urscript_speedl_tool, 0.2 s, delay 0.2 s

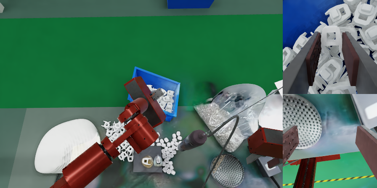R 370 639 29, -5 97 -26, 98 0 -18, 59. L 43 679 277, 27 82 50, 53 31 -79, 22. Camera 739, -1 92 38, 100 1 0

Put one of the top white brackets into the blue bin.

speedl(in_tool([0.000, 0.000, 0.000, 0.00, 0.00, 0.00]), a=5) # right
rq_move(93) # right
speedl(in_tool([-0.001, 0.001, 0.002, 0.03, -0.01, 0.00]), a=5) # left
rq_move(201) # left
